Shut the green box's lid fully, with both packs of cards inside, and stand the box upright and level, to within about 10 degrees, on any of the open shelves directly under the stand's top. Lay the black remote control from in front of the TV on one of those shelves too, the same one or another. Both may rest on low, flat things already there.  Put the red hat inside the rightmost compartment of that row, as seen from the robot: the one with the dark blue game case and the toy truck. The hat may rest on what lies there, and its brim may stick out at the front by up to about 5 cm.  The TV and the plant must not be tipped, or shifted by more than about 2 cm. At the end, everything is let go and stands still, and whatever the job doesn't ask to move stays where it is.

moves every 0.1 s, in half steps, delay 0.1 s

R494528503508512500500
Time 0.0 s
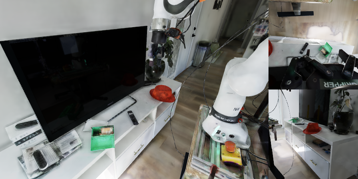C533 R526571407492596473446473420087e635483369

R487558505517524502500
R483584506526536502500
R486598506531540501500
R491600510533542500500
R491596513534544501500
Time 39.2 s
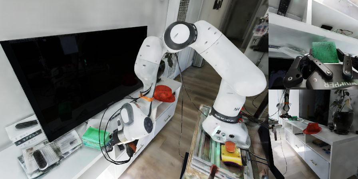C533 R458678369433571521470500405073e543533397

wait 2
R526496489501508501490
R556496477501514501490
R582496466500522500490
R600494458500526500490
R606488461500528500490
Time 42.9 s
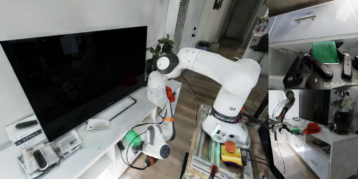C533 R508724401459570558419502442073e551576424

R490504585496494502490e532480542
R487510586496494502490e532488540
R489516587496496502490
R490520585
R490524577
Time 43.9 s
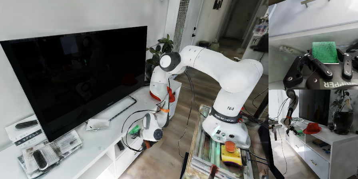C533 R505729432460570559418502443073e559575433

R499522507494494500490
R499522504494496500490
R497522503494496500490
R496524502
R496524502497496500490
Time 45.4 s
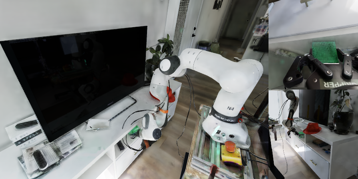C533 R503735435459571558419501441073e560580433

R498500496
R498500496
hold
hold
R500500497499500501514
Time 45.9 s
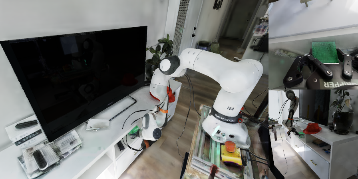C533 R503735435459571557419501441073e560580433

R500500497499500501514
R500500497499500501514
R499498501500502500507
R499496504
R500496506
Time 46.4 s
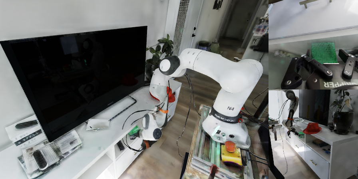C533 R503736434458571556420500440087e560580432

R502496507
R503496506
R502496504
R503498503
R504498501
R530476473
R555454445
R567420429493500493500
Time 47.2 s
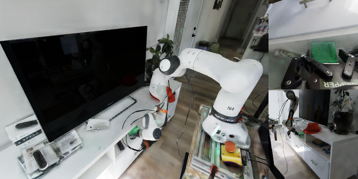C533 R504735434459571557419500441087e560578433

R571392424485498489500
R561362439476494481500e546354553
R556340456472490474500e567330558
R557340473473480467500
R559344489476472464500
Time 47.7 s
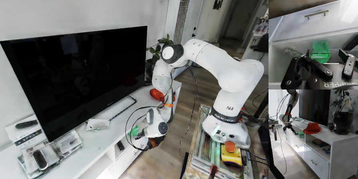C533 R514720421465581547420500440087e562562436

R559362500484462464500
R555376504490456464500
R550392507496452466500
R547404510498450466500
R549412515500450467500
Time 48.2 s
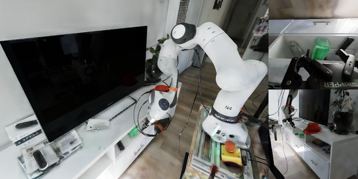C533 R523699421476592530435508425087e571536438

R546416518500448467500
R545416519501448469500
R542414519501448469500
R543414518501448469500
R543414518501446469500
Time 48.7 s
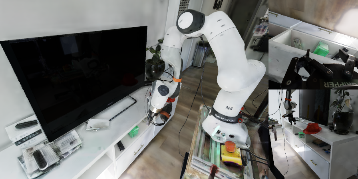C533 R531686424488597522460516410087e573520430

R546414518501446469500
R548416519501446469500
R552416517501446469500
R555418517500446467500
R559418516498444466500
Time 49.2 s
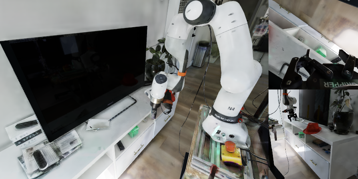C533 R537672428500598520490520402087e575506418

R560418514498444466500
R564418515498444466500
R570418518500444465500
R570420518500444462500
R572420519500446462500
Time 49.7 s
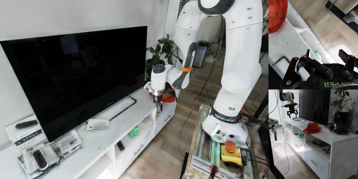C533 R543659431511597519522517404087e583495407

R576414523500446462500
R581408530497446462500
R590402549494458473500
R597398566495470485500
R596412576494492500500
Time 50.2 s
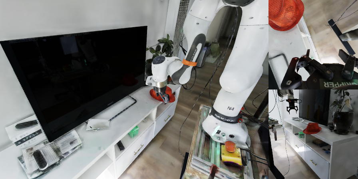C533 R552644437522595522548509412087e595486396

R594426577495508512500
R571452553496508513500
R559468545494514519500
R550476543493520523500
R551478551491524527500
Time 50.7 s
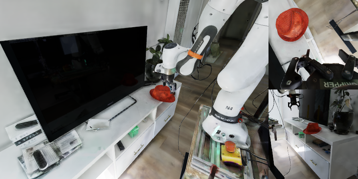C533 R563632450514597518538512408087e607482386

R554476560493528529500
R555476561494528530500
R552476558494528530500
R548478554494528530500
R544478553494526530500
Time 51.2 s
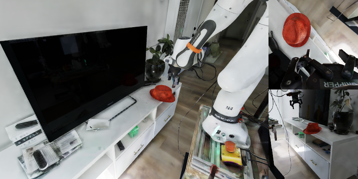C533 R571627463496599514511514402087e613481385

R541478553494526530500
R540476558494526530500
R537474563494526530500
R536474568495526533500
R537482569495524533500
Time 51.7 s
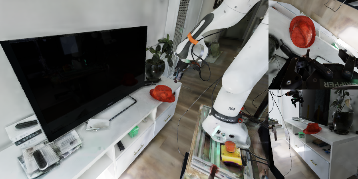C533 R579622474478596514482511402087e619482386

R539490570495522536500
R542512573496512537500
R546534577500504535500
R545544576504498525500
R548560578509492519500
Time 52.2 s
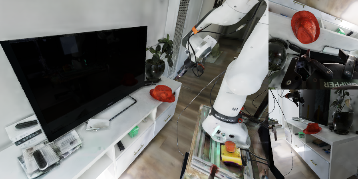C533 R586621483454587517462498407087e620483392

R546574577511486515500
R549586571511482515500
R556600567512478514500
R558610561512478514500
R554614557511476515500
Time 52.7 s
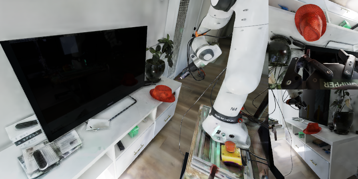C533 R593630494439576522464497407087e602490409

R544620553511478518500
R535624551511478521500
R526620545511480524500
R505614537510484525500
R487602529510488525500
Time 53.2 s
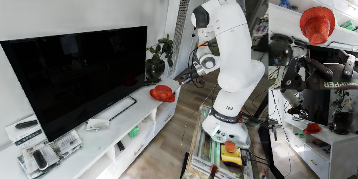C533 R599645502428566522470499405087e596507431

R474588523510492525500
R478566512508492518500e503580557
R478554510508494515500e501568544
R481544507508494512500
R479542502508496512500
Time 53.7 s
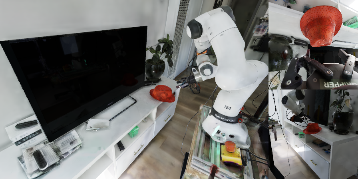C533 R596655507421556524471499404087e597520442

R480540498508496512500
R484540497506496511500
R487538496506496511500
R489536498506496511500e503550527
R489536498508496512500e500552527
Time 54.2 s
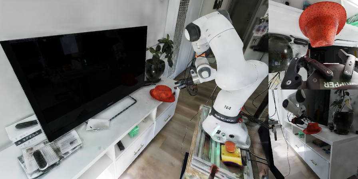C533 R592658508418552525470499405087e596524444

R493534493505494510500
R498534490505494507500
R501530490504494504500
R501526490506494503500
R501522490504494501500
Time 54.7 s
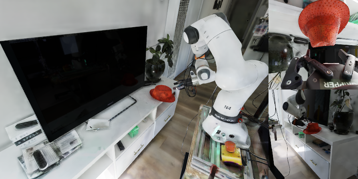C533 R590659509417548527469498405087e595527446

R502522489504494501500
R502522489503494503500
R504518493
R503510497
hold
